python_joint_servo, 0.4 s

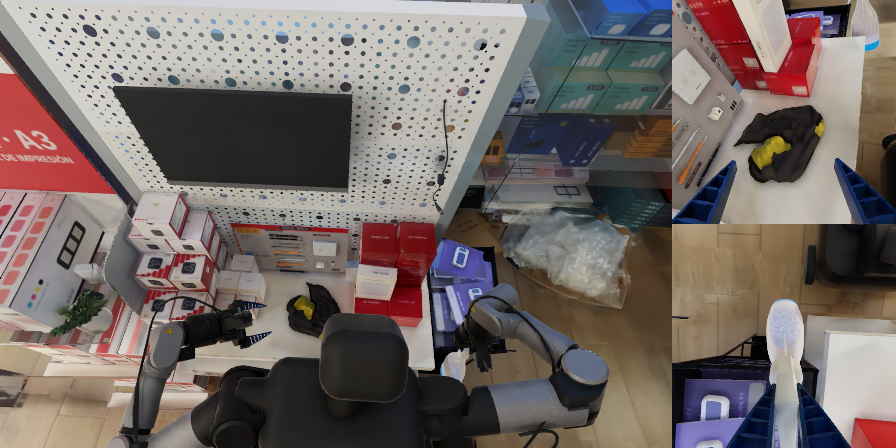R joints -56 -104 69 -119 84 -72 -62, 225 -386 146, -19 -3 -98, -8 100 -2, 15. L joints 31 56 32 -126 -59 -68 -7, 250 244 248, 37 -79 -49, -93 -30 -22, 76. Camera -82 10 1336, 53 3 -85, 6 -100 0
right.servo_j([-0.975, -1.809, 1.211, -2.077, 1.470, -1.262, -1.087])
right.gripper.move(0.015)
left.servo_j([0.544, 0.973, 0.567, -2.204, -1.028, -1.191, -0.122])
left.gripper.move(0.076)

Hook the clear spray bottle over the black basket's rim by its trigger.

right.servo_j([-0.935, -1.673, 1.255, -1.951, 1.503, -1.249, -1.064])
right.gripper.move(0.000)
left.gripper.move(0.077)
